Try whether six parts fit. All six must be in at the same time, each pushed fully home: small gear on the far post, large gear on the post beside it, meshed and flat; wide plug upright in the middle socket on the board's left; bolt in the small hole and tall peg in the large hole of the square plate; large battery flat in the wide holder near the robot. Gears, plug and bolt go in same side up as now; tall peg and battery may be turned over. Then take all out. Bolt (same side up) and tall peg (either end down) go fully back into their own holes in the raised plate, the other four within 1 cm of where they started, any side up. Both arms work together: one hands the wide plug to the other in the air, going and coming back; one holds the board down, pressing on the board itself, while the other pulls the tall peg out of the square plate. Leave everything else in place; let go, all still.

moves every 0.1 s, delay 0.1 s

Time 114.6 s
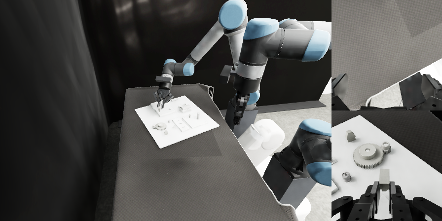C536 R491659481478564427404500529011 L561602379500600499539500592085

L457508537500470501500
L455510540500468500500
L453512543500467500500
L452515546500465500500
L451517550500464500500
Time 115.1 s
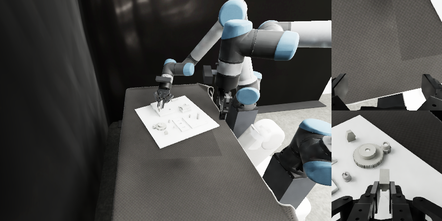C536 R491659481478564427404500529011 L547605391500600499506501600085

L451520553501463501500
L452522555501462501500
L453524557501462501500
L455526559500462500500
L457528560500462500500
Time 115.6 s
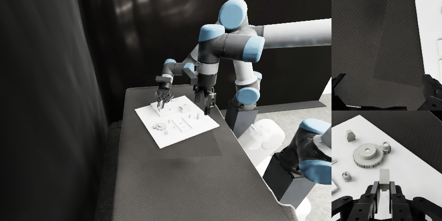C536 R491659481478564427404500529011 L534610405500600500471500596085

L460530561500463500500
L462532561500464500500
L465532560500465500500
L468533558500466500500
L471533556500467500500
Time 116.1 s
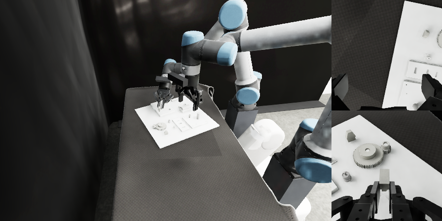C536 R491659481478564427404500529011 L523619423500600500437501578085

L475532554501469500500
L478531551501471500500
L481529547501474500500
L484527542500477500500
L486524537500480500500
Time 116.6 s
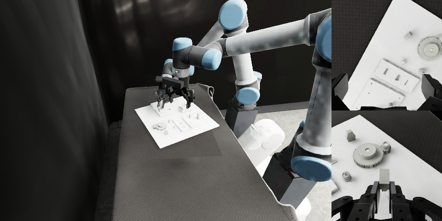C536 R491659481478564427404500529011 L516629438500600500416500554085

L489521532500483500500
L491517525500486500500
L493512519500490500500
L496508512500494500500
L497505508500496500500
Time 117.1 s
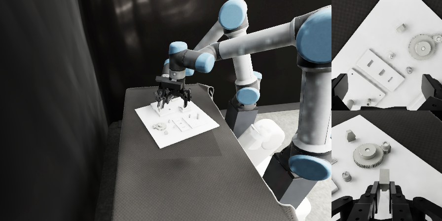C536 R491659481478564427404500529011 L513635447501600500408501539085

L498503505
L499501503
L499501502
L499500502
hold
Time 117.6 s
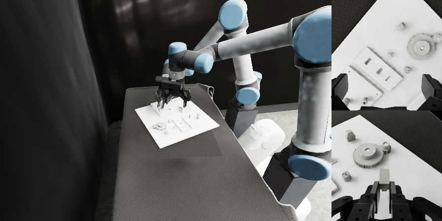C536 R491659481478564427404500529011 L513635448501600500407501537085

hold
hold
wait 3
L493503507
L474511526499498500500
L451523551498495501500
